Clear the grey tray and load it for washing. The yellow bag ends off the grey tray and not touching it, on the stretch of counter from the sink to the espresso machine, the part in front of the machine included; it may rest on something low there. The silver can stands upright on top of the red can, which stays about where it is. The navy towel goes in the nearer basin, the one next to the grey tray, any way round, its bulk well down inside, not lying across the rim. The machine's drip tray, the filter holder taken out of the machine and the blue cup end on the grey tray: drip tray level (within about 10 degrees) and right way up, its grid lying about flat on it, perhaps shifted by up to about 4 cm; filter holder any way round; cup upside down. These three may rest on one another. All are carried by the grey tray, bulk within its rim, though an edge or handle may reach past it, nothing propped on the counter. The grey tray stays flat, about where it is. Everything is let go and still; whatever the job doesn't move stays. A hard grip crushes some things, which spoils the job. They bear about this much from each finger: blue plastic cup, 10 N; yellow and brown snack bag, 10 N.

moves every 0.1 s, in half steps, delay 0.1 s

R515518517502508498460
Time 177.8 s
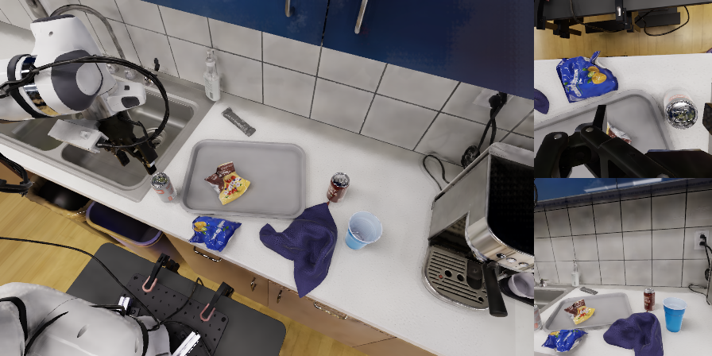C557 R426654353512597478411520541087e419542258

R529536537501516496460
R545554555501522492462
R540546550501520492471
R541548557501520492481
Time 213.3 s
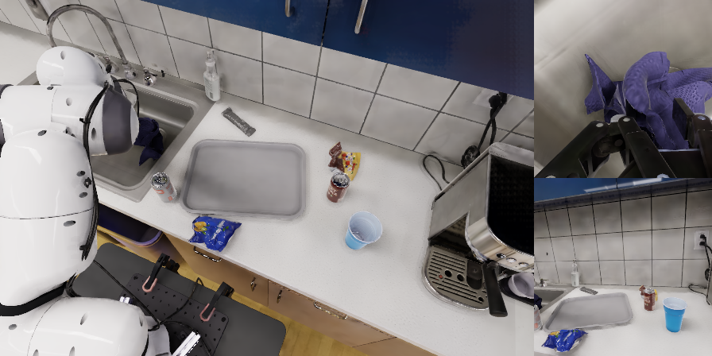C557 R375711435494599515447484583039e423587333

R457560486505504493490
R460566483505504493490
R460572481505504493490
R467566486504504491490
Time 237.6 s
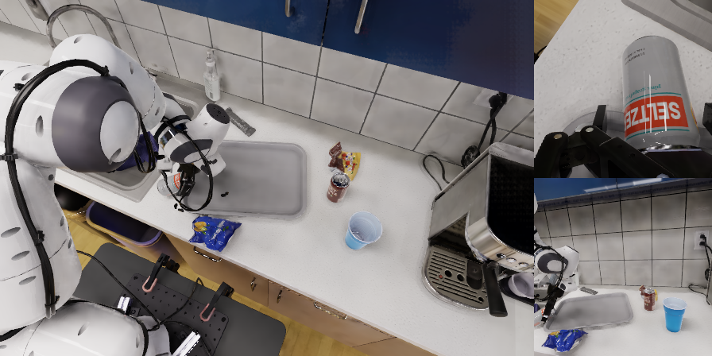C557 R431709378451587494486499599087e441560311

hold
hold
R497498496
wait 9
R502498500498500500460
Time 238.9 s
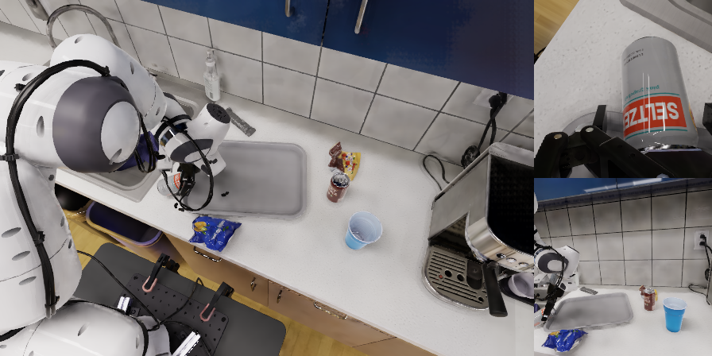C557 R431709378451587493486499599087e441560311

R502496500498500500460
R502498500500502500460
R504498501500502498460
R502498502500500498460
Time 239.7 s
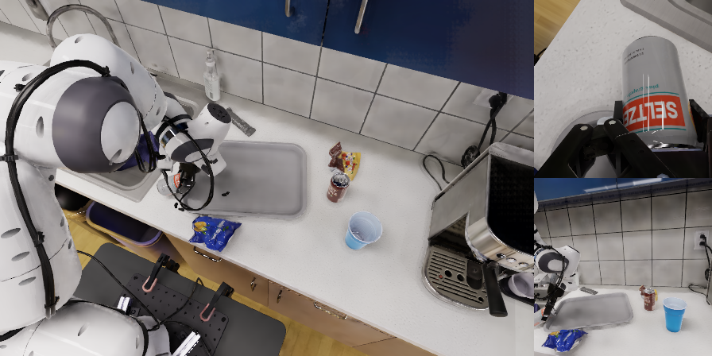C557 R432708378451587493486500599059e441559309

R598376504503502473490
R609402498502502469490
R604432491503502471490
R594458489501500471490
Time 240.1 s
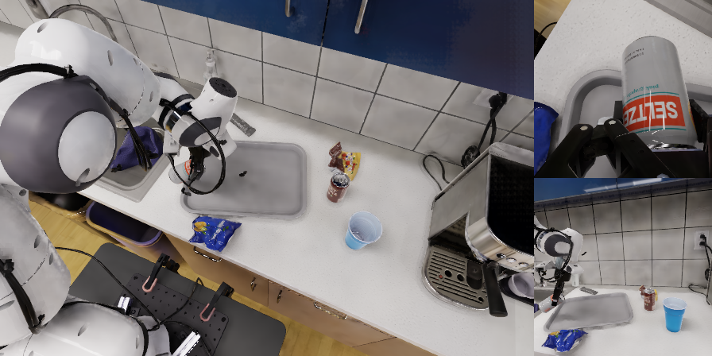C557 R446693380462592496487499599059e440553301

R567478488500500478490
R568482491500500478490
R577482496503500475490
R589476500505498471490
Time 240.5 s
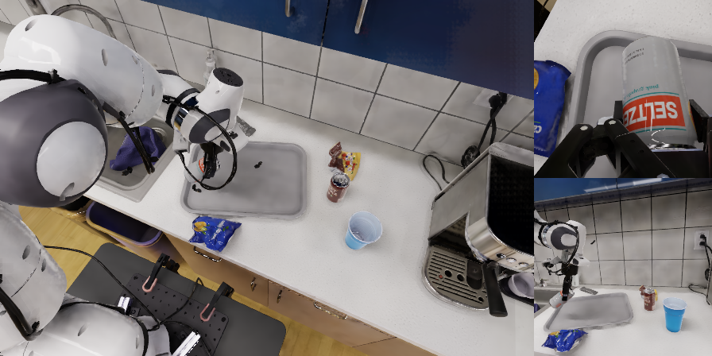C557 R458689379471596496487501599059e440551297

R573476501504498477490
R574474503504500477490
R580472503505500475490
R593470505505500471490
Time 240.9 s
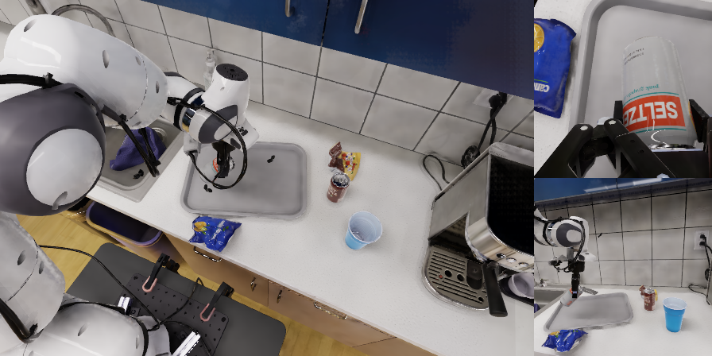C557 R470687378482598497487501599059e440551295

R576474504503500475490
R576472504504500477490
R580472505505498475490
R591470507505498473490
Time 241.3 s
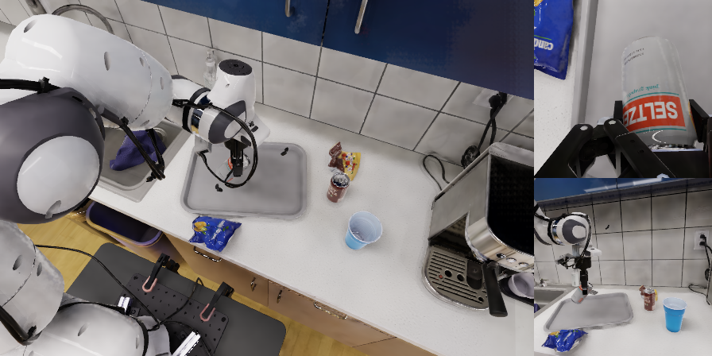C557 R483685378493600498488502599059e441550294

R574474506506498477490
R576472506506498477490
R580472505505498475490
R593470505505498471490
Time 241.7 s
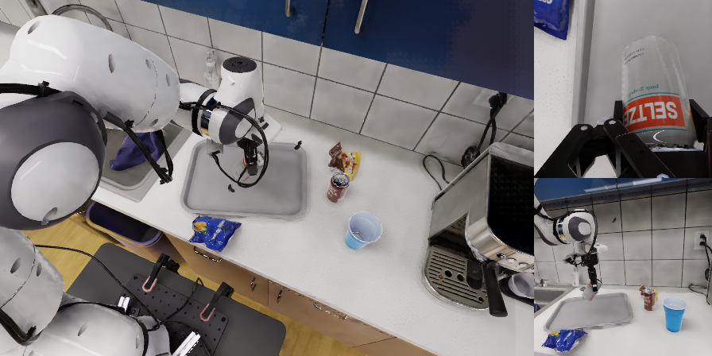C557 R495682377504600499489501599059e442550294

R576472506506498477490
R576472506506498477490
R581472507505498475490
R593470507505498471490
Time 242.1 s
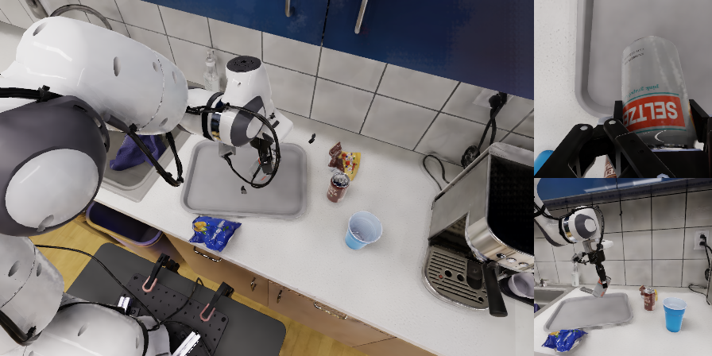C557 R507679376516599500489501599059e443550293

R577476508504498477490
R579478510504498477490
R583478511505496475490
R596478513505496471490
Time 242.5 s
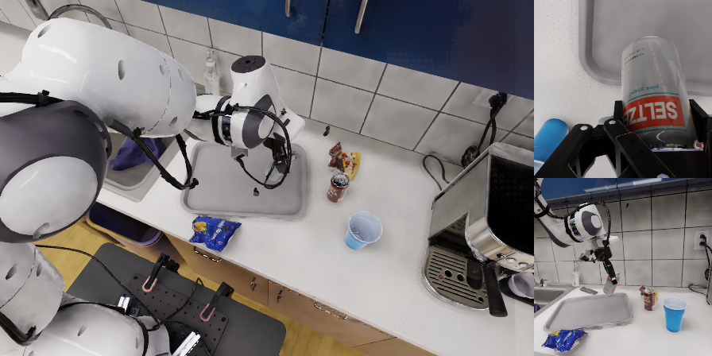C557 R519675375526596501490501600059e444550293

R580484514503496475490
R582484513503496475490
R584484515503496475490
R594480513505496471490
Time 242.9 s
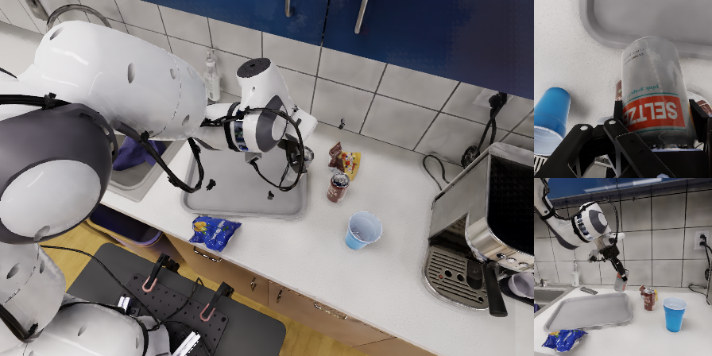C557 R531672373537593503491501600059e446551293

R578484514503496475490
R580482514503496475490
R582482515503494475490
R585480517503494473490
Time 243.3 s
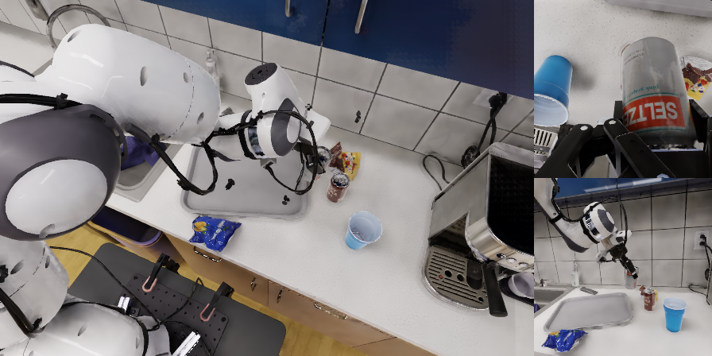C557 R544670371547588503492501600059e448552295

R576482516503494475490
R564496519502494479490
R551506521503494481490
R543512524501494484490
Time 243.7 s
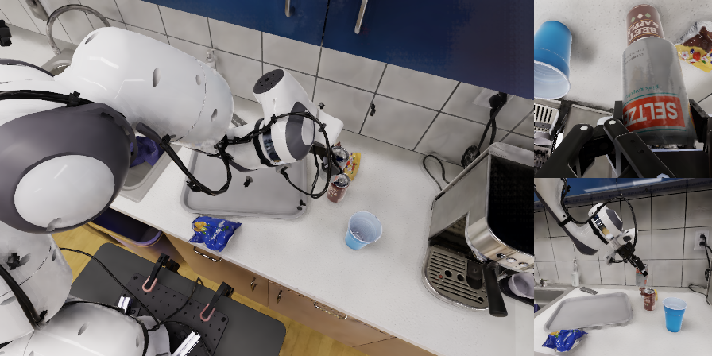C557 R555668369556583504492500600059e449554298

R535514524501494486490
R529512525502494487490
R525508526502492489490
R523506524500492490490
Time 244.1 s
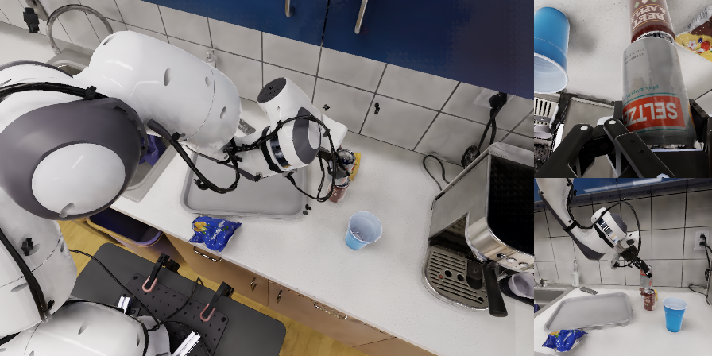C557 R559670369559580504493500600059e450556302

R523504524500492490490
R523504524500494490490
R519502525500492490490
R513502524501492492490
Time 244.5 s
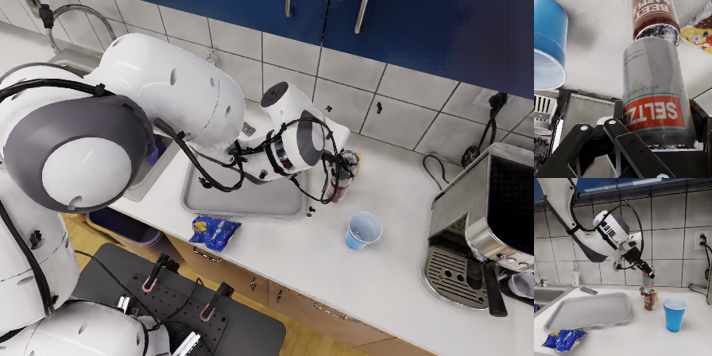C557 R562671369561579504493501600059e451558304

R507500525501492494490
R502498524501492496490
R502496524501492496490
R502496524501492496490
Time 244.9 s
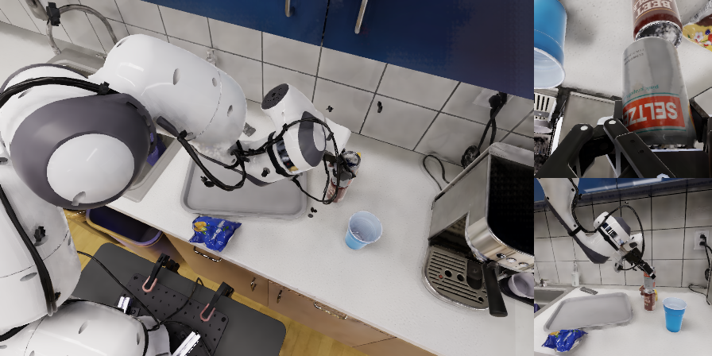C557 R563672369562578504492501600059e451559305

R502498520501494496490
R502500512
R501500506
hold
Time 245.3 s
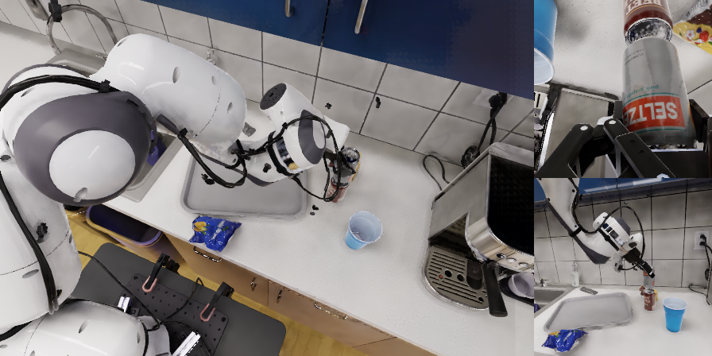C557 R563672372563577507489500599059e451560306

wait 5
R496510501
R494518501
R492524501
R492524499
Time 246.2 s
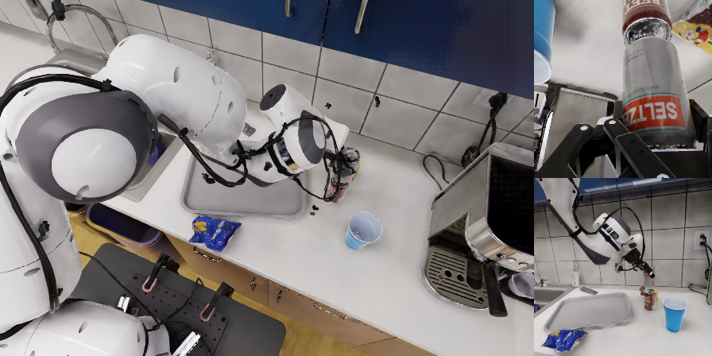C557 R564672372564577507489500599059e451560307

R494524499
R497522496
R497522496
R499520496
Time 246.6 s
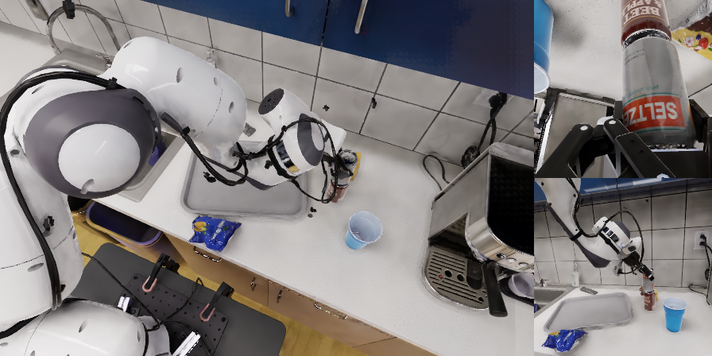C557 R563675372564577507489500599059e451562309

R500514498
R500508498
R500504500
hold
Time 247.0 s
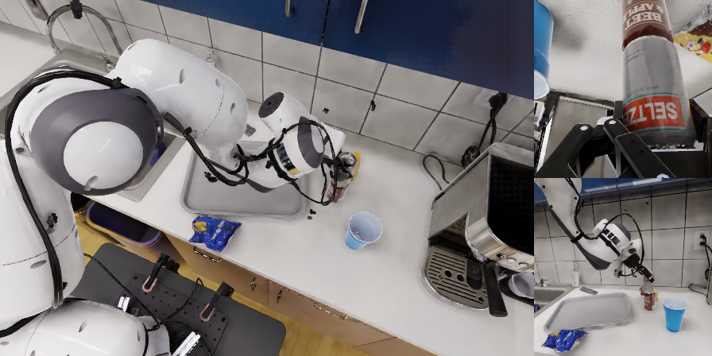C557 R563677372564577507489500599059e451563310

hold
R502496498
R504492497
R506492499
R508492501
R506498501
R506504499
R506510497
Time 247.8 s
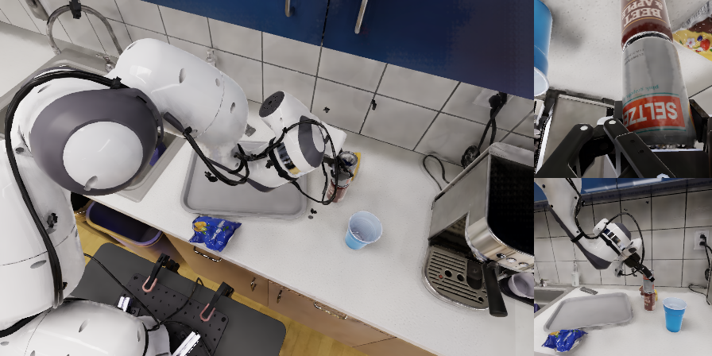C557 R563677372564577507489500599059e451563310

R506512497
R506510497
R506508499
R504508499
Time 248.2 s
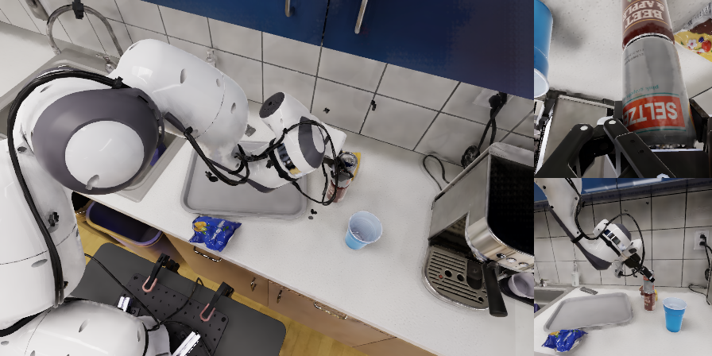C557 R564677372564577507489500599059e451563310

R504508499
R504508499
R504508497
R504506497
R502504500
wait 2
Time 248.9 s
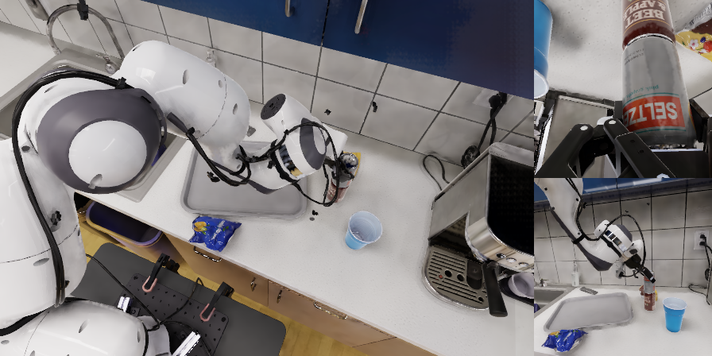C557 R564678372564577507489500599059e452564311

hold
hold
hold
R498500498498502500528
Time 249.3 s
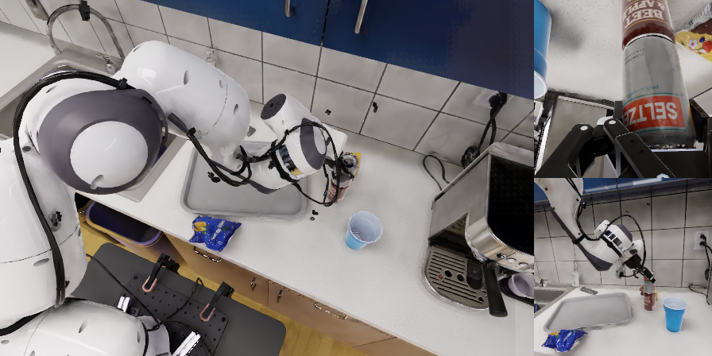C557 R564678372564577507489500599059e452564311

R498498498498502500528
R498498498498502500528
R498498498498500500521
R473468495500498500512
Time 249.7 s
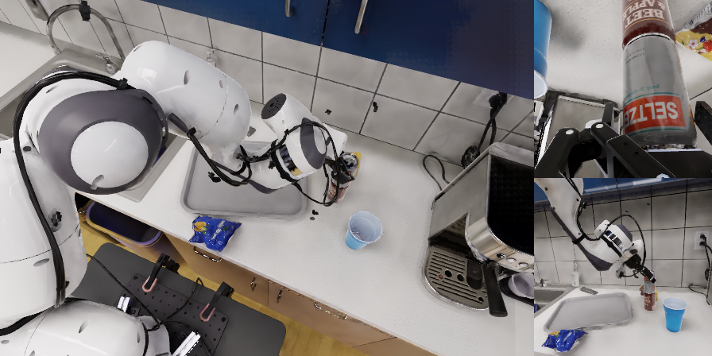C557 R564678372564577507489500599080e452563310

R450436491
R432402484500490500500
R420380474500482500500
R420368462500470500500
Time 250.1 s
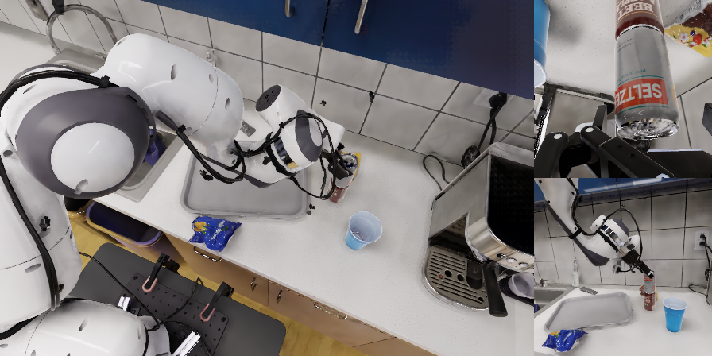C557 R561670374565576509488499599087e449559306

R426368451500462500500
R440410452498470502500
R452452458499480504500
R460488473497488505500
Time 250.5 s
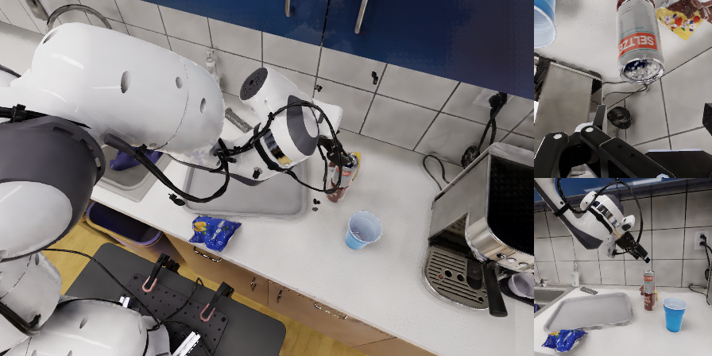C557 R555652371564574518475498597087e446549290

R468506483496492503500
R477510488494494501500
R480508491496494501500
R486502490
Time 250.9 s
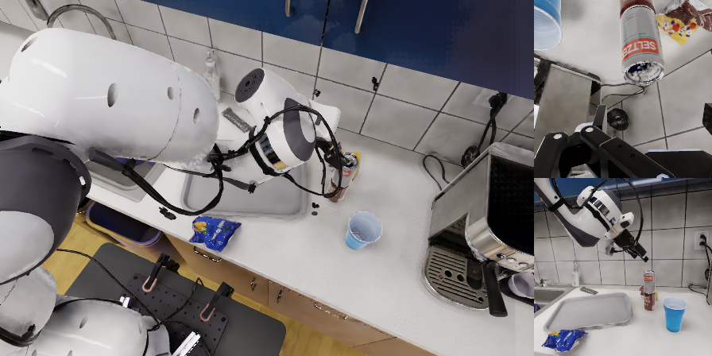C557 R552652369563575519472498596087e445547285

R492498491
R497494493
R499496496
hold
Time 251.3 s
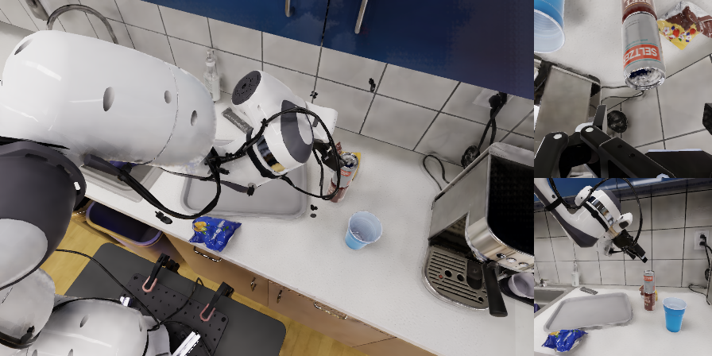C557 R551652368562576520471499596087e445547284

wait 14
R506500501e501502504
R513500494498502498500e501502506
R527498483496506499500e503504507
R543496470491508498500e506504511
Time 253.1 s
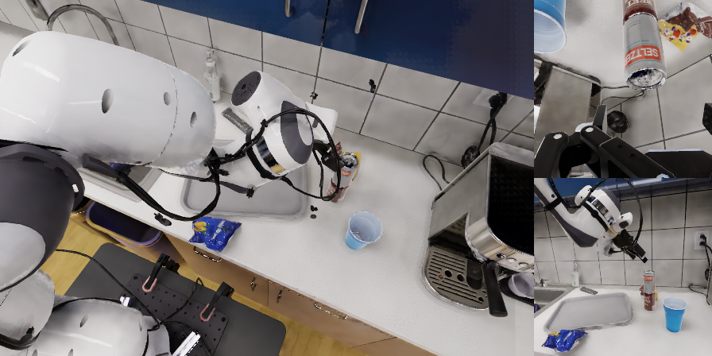C557 R551652367562576519471499596087e445547283

R561494456489512498500e509506515
R575494443487516498500e512508518
R587494431484518499500e514510522
R594496417482520501500e517514525
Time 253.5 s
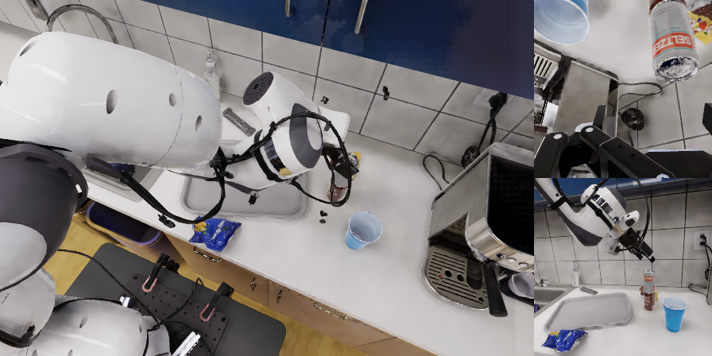C557 R559651360564576512477505597087e446547284

R598496404480522504500e520516529
R602498392479524506500e524518532
R602498381477524506500e527520534
R600500371476524511500e531522535
